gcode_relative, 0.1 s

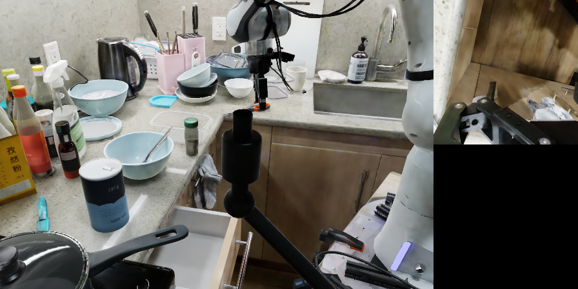R 544 -261 94, -13 3 -99, -66 74 11, 86. Camera -28 641 523, 57 -67 -48, -76 -65 0

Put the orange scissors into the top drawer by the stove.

G91 G1 X15.6 Y-23.6 Z0.2 A-0.5 B-1.0 C5.6 S85.9
